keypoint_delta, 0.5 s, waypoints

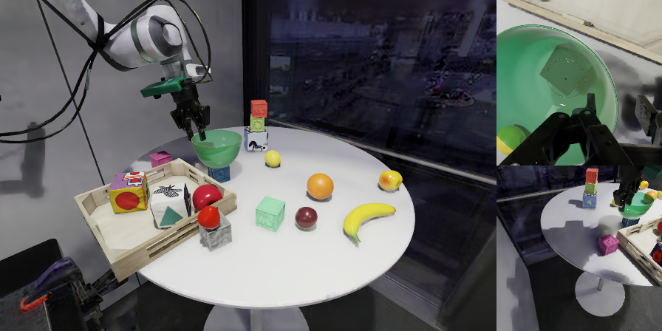R -163 274 686, 18 98 -12, -87 21 44, 44. Camera 401, 0 48 88, 100 1 0

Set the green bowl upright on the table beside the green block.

R501501497498502508506500504
